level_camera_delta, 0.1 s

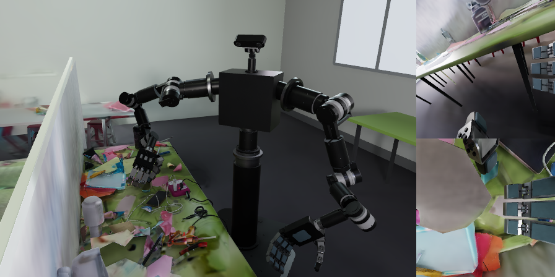R -347 813 1520, -34 91 23, 62 4 78, 43, tips -109 -63 132, -109 -112 132, -85 -131 133, -62 -150 125. L 372 892 989, -12 33 -94, -98 9 16, 114, tips -111 41 144, -161 175 130, -136 196 130, -109 216 121. Base. Camera 878, 0 34 94, 100 0 0

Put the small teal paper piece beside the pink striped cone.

R502509501500500500499t500500500i500500500m500500500r500500500 L500500500500500500500t500500500i501499500m500500500r501499500 B500500500
